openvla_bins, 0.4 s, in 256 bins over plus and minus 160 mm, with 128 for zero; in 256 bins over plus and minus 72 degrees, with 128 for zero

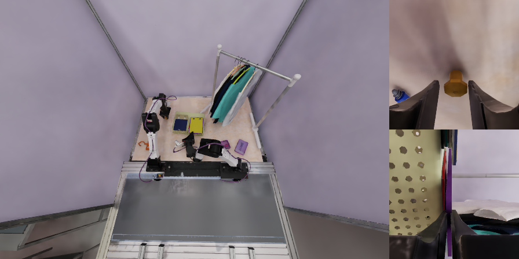R -23 33 973, -12 -88 46, -4 -46 -89, 6. L -286 -120 1139, 5 35 94, 97 19 -13, 36. Camera 962, -3 -47 -88

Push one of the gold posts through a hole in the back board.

128 128 128 128 128 128 0 128 128 128 128 128 128 99
